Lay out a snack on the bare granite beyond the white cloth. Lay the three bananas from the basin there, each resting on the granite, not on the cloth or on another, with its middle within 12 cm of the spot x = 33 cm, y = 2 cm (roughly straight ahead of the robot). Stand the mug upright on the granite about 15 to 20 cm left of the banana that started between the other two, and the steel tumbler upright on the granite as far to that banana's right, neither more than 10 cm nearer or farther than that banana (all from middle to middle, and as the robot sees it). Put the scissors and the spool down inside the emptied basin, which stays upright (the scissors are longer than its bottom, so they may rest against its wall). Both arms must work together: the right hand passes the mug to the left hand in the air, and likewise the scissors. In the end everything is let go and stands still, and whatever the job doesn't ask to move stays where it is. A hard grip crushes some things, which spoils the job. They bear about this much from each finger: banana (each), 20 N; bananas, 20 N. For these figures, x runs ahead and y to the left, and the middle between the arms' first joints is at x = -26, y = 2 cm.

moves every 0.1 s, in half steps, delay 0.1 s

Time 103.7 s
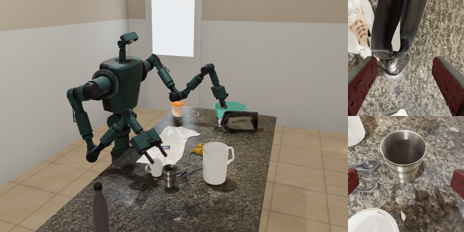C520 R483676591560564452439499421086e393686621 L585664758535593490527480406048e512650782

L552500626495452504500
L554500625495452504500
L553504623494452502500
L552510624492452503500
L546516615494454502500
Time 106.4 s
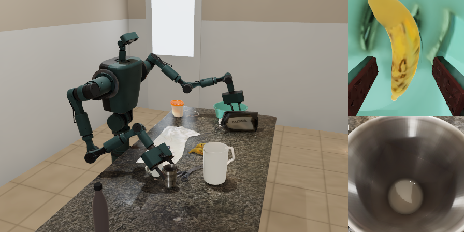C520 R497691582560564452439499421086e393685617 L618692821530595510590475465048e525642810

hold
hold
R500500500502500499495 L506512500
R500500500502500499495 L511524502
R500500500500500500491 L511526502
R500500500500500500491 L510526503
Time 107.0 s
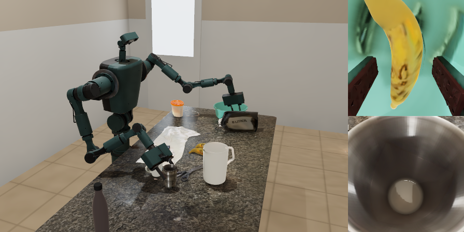C520 R497692582560565453439499421082e393685617 L618696822530595510590476465048e525642811

R500500500500500500491 L510524503
R500500500500500500491 L510526503
R500500500500500500491 L508522504
R500500500500500500491 L508520504
R500500500500500500491 L505512502500500500495
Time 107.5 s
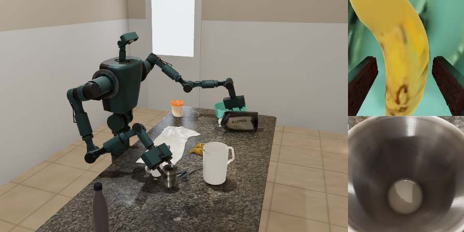C520 R497692582560565453439499421065e393685617 L621703822529595510590476464048e526641812

R500500500500500500491 L503502501500500500495
R500500500500500500495 L500500500500500500491
R500500500500500500495 L500500500500500500491
R500500500500500500495 L500500500500500500491
R500500500500500500506 L500500500500498500491
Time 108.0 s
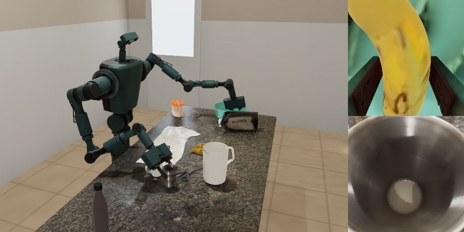C520 R497692582560565453439499421064e393685617 L621704823529595510590476464037e526640812

L500500500500498500491
L500500500500500500491
L500500500500500500495
L500500500500500500495
L500500500500500500495
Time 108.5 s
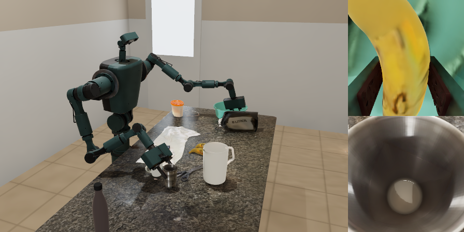C520 R497692582560565453439499421064e393685617 L621704823530595510590476465034e526640812

L500500500500500500506
hold
hold
R500478500500496500500 L500476500
R501456502500490500500 L500450500
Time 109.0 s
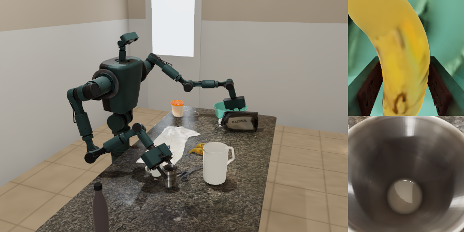C520 R498691582560565454439499421064e394685617 L621703823529595510591476465034e526639812

R512434523500478500500 L501414497
R522422545500468500500 L500386500
R538450580499466498500 L492376477502510499500
R551484605499468498500e531488487 L480376454502520499500
R556502618500468500500e532488489 L464400420499534498500e498504482
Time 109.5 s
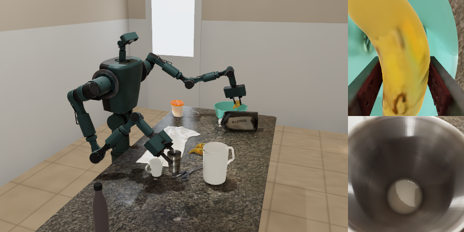C520 R504677594570564468459499409064e402683612 L619678820529595510589477461034e528634810

R556502614500468500500 L453424396497544499500e493518479
R555504616500468500500 L445446384498548501500
R556504618500468500500 L442454381500548500500
R550504608500472500500e542484494 L440472377500548500500
R546504596502474499500e542480486 L440484375500548500500
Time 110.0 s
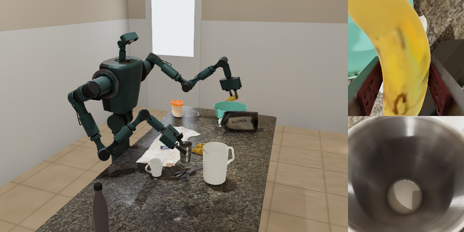C520 R517678621575565488485499401064e410681614 L608660795532595498569476431034e527637802

R536514572500480500500 L437494374500548500500
R527528554500486500500 L438498371500548500500
R516542535500490500500 L438500371500548500500
R507550521e485500480 L437502374500548500500
R501544508e485498476 L437506374500548500500
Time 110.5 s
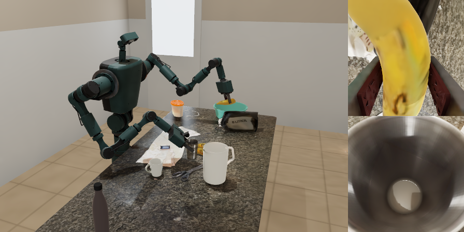C520 R526685640577564502502500400064e415679614 L590658758527595483528476407034e521641788

R499536498 L437510374500548500500
R500518500 L438524376501550502500
R500504500 L438536377501550502500
L443550384498550501500
Re502494487 L444562388498550501500
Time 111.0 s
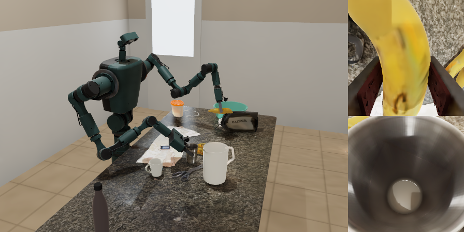C520 R526691641576565502502500400064e413679611 L574664725517595473483476404034e515642777

Re503494484 L444574394500548500500
L447580398500546500500
L455578412501540502500
L460570423500536500500
L473564446500526500500
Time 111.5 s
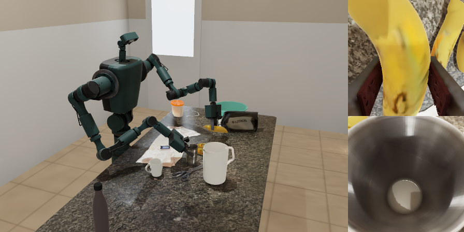C520 R526691641576565501502500400064e413679610 L561684700504595469445476420034e509643770

L481560464500516500500
L489562481500508500500
L497562491
L497552497
L500540500
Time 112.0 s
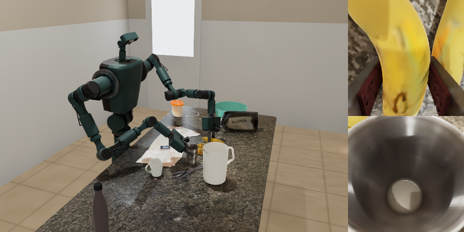C520 R526691640576565501502500400064e413679609 L557700693500595469437476426034e507644768

L500522500
L500504500
hold
hold
R502500499500500500522 L500500500500502500515
